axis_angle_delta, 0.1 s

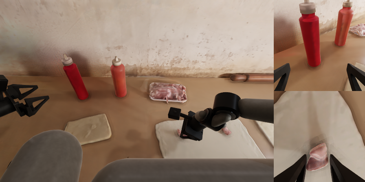R 341 -138 30, 11 24 -96, 92 -40 0, 37. L 431 446 184, 77 -60 -21, -62 -79 -1, 89. Base. Camera 65 61 573, 70 0 -72, 0 -100 0

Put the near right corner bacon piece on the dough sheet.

right position: -0.3 0.2 0.5; rotation: 0.71 0.65 0.26 0.4; gripper: 3.8
left position: 0.0 0.0 0.0; rotation: 0.20 -0.34 0.92 0.1; gripper: 8.9
base: 0.0 0.0 0.0
